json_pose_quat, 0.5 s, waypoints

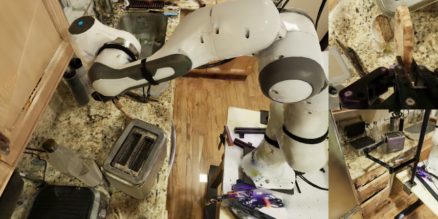R 631 -31 305, 0 -10 -99, 60 80 -8, 13. Camera 328 399 934, 13 -56 -82, -97 -23 0
{"arm": {"position": [0.631, -0.031, 0.305], "rotation": [0.016, 0.313, 0.948, -0.048], "gripper": 0.013}}

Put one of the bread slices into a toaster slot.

{"arm": {"position": [0.573, 0.038, 0.315], "rotation": [0.066, 0.640, 0.760, -0.093]}}
